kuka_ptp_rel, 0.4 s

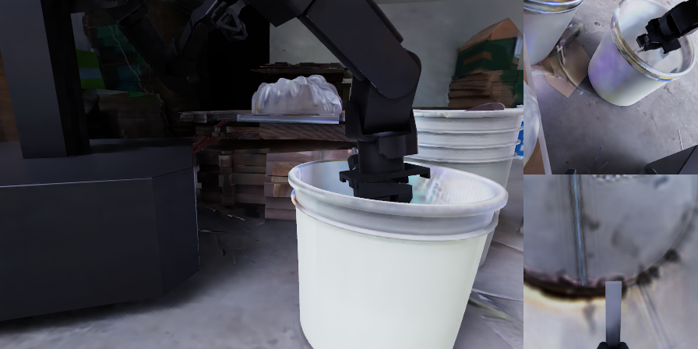R joints -59 48 92 -56 -28 44 30, 453 -428 179, 11 -10 -99, 97 -22 13, 4. L joints 36 -50 -19 134 94 26 -66, 351 145 573, 39 -76 -52, -64 -63 45, 28. Camera 191 -735 352, 24 94 -24, 97 -25 0

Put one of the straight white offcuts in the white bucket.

R: PTP_REL {A1 4.02, A2 -5.52, A3 -0.27, A4 10.13, A5 5.07, A6 -1.20, A7 -7.48}
R: GRIP(0.0)
L: GRIP(29.9)
